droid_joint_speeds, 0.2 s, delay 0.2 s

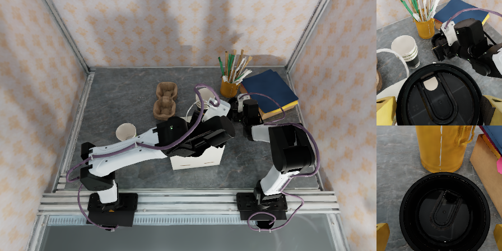R joints 9 96 37 25 1 0, 422 -245 67, 82 10 -57, 14 -99 3, 92. L joints -75 102 118 -66 -38 -32, 184 -97 348, 70 -38 -60, -50 -87 -4, 72. Camera -176 -15 970, 49 1 -87, 0 -100 -1

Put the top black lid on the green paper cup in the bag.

[0.00, 0.00, 0.00, 0.00, 0.00, 0.00, 0.00, 0.04, -0.04, -0.22, 0.15, 0.05, 0.03, 0.27]
